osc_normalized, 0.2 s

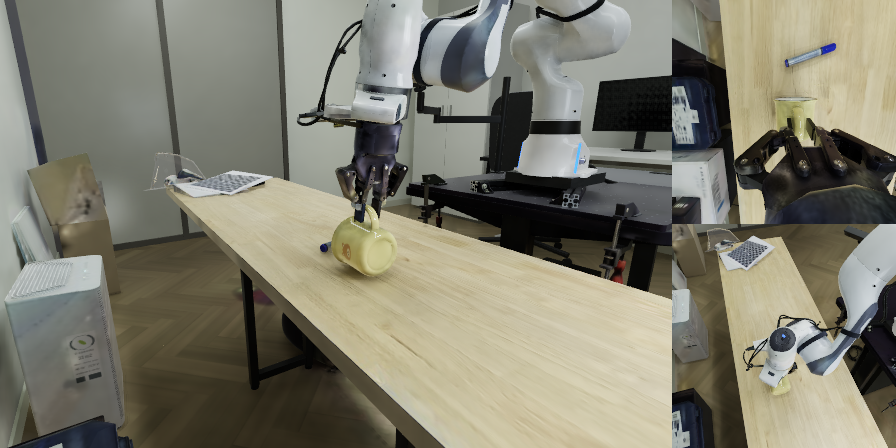R 625 -3 108, -3 -18 -98, -100 7 1, 30. Camera 1060 501 266, -57 -78 -26, -81 59 0

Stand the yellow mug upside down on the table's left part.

[-0.007, 0.007, -0.007, -0.234, 0.012, 0.000, 0.32]
